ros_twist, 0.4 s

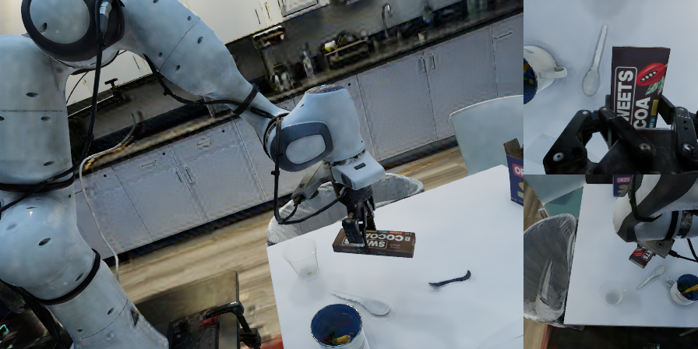R 533 101 129, -1 0 -100, 56 83 -1, 64. Camera 404 -533 615, -5 93 -38, 94 -9 -33

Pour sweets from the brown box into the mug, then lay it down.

twist: {linear: {x: 0.117, y: 0.040, z: -0.065}, angular: {x: 0.00, y: 0.00, z: 0.26}}
gripper: {position: 0.064}
